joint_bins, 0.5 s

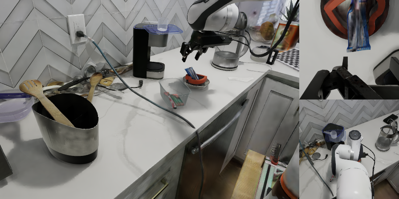R joints -4 4 -31 -120 8 144 -11, 527 -368 122, 29 -17 -94, 50 87 -1, 70. Camera 158 514 455, 48 -71 -52, -81 -58 5

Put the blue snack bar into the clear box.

122 137 128 140 137 119 119 203
